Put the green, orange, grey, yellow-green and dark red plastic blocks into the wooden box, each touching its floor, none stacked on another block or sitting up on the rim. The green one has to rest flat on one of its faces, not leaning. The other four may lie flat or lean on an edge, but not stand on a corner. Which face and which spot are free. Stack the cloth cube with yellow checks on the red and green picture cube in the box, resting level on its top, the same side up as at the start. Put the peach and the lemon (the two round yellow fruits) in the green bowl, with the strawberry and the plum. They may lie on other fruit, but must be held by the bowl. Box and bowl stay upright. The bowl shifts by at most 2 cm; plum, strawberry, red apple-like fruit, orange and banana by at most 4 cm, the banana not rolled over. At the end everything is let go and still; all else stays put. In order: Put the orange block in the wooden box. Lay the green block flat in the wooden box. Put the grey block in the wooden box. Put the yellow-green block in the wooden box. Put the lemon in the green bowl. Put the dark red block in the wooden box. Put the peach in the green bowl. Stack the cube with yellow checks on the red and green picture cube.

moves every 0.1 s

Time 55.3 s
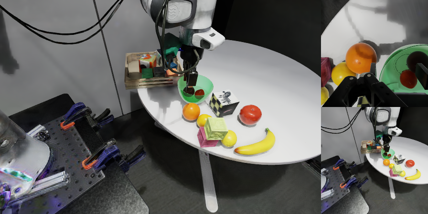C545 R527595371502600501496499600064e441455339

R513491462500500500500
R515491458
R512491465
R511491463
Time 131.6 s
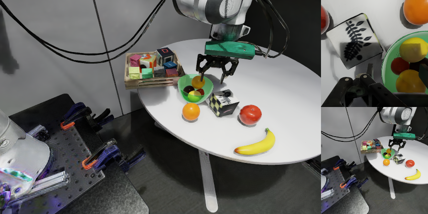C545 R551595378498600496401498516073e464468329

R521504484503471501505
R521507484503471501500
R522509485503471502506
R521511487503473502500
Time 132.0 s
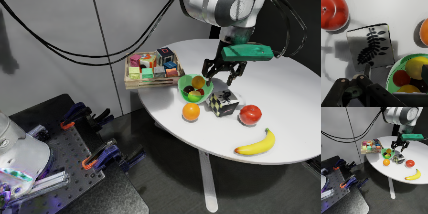C545 R556595371498600496401497489080e467468325

R518511492503479502500
R517512497503486500507
R516513500503491500507
R515513502503494499500
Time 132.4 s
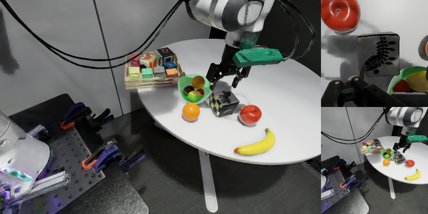C545 R559596367498600496403497478089e469470323

R515513503503495499500
R515513502504496498500
R516513502504496498500
R517513502504497498500
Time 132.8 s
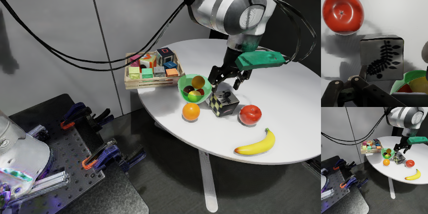C545 R561598366498600497403497477089e470472323

R516512503504497498500
R514510504504497498500
R512509506504497498500
R510508506504497498500
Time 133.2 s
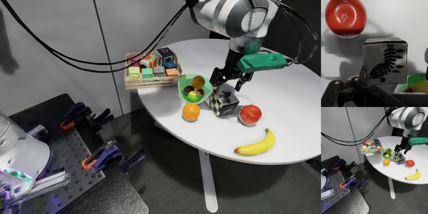C545 R562599365498600497403498477089e471473323

R510507507504497498500
R509507506503497498500
R507507505503497499500
R505505503
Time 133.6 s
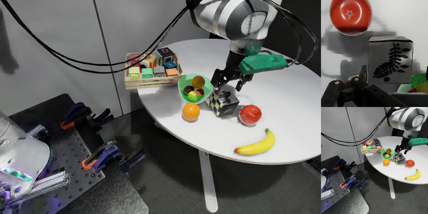C545 R564600367500600499403499474089e472474322

R503503502
R501500502
R500499502
R499498502
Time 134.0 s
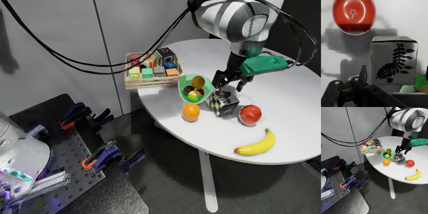C545 R565601367500600500404500473089e473475322

R498499501
R498499500
R498500499
R498500499
R498500499
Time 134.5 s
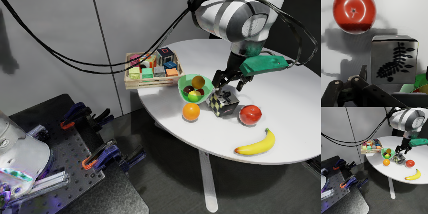C545 R565601367500600500404500473089e473475322

R498500499
R498500499
R498500499
R498500499
R498500499
R498500499
R498499499
R499499499
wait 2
R501501500500499500500
R503503500500498499500
R505506501500497498500
R505506501
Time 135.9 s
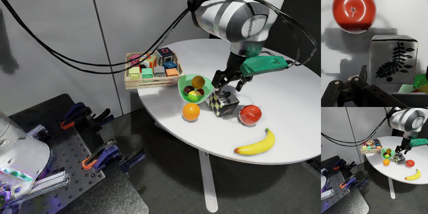C545 R565601367500600500404500472089e473475322

R507508502
R509509503501499497500
R511510504501499496500
R511512503501500496500
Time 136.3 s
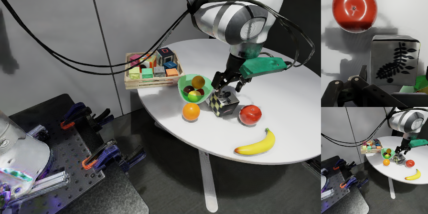C545 R565603368500600501404501471089e473476322

R510513503501500497500
R509513502
R509513502
R509513503
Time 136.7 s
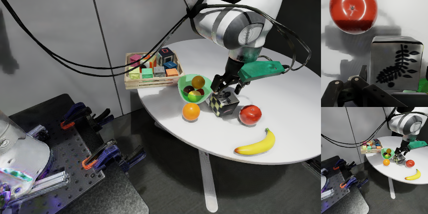C545 R565606367501600501404501471089e474477322

R509513503
R508512502
R507512502500500499500
R505511501
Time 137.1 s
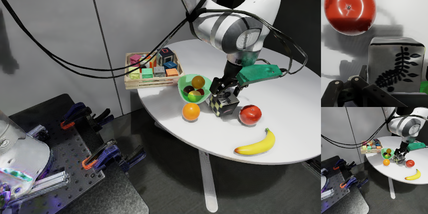C545 R564608367500600501404500471089e474479323

R504511501499500500500
R504511500
R504509500
R505507501
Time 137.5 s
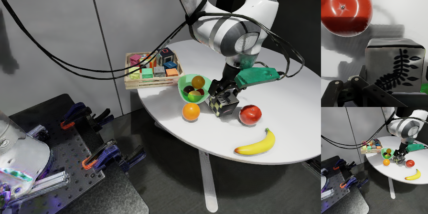C545 R563610367499600500404499471089e475479323

R506505501
R507503502
R507503502
R507503502
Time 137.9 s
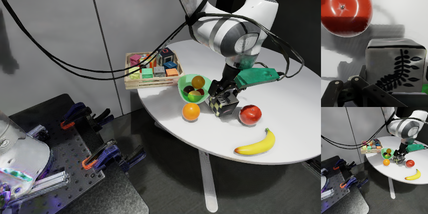C545 R564611367499600500404499471089e475480323

R506503502
R505502501
R504501500
R502500499
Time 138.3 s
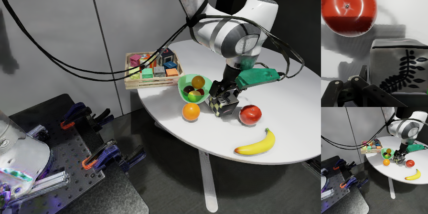C545 R565612367500600500404500471089e476481323

hold
hold
hold
hold
R499499500500500501460
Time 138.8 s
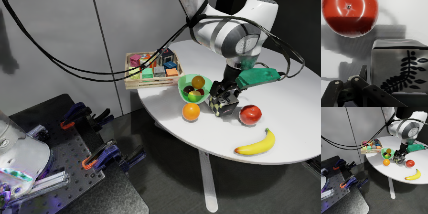C545 R565612367500600500405500470087e476481323

R499499500500500501460
R499499500500500501460
R499500500500500501460
R498500500500500501460
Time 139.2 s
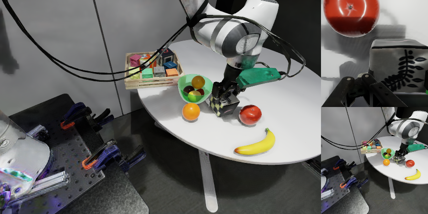C545 R566611367501600500404501470068e476481323

R498501499500500501460
R498501499500500501460
R498501499500500501460
R498501499
R498501499
R498501499
R498501499
R500492500499500503490
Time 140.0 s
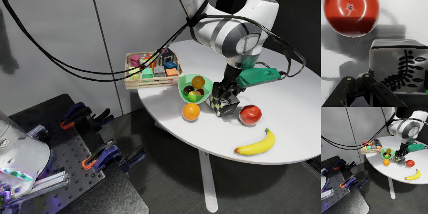C545 R565611367500600500404500470068e476481323

R503483501498500504490
R509470504498500503490
R516459508
R516448509
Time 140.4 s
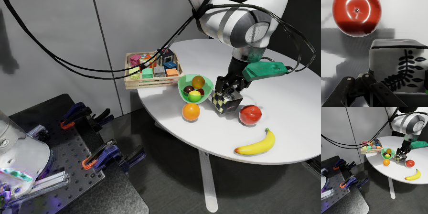C545 R568604367497600498404496471068e475481323

R513439507
R504435511
R495434514
R484447524502502499490
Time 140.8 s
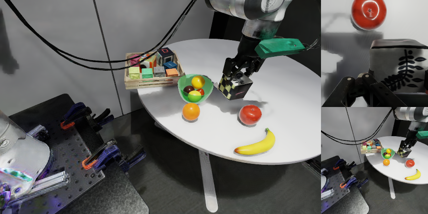C545 R570588370497600498404497471068e473476323

R477460532502505497490
R472473536502506496490
R465484537502507497490
R462489537503507496490
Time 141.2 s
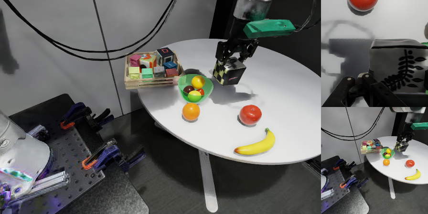C545 R563581381499600499403499476068e468470325

R461491535503508496490
R470492524503506497490
R469491522502506497490
R467491523502506498490
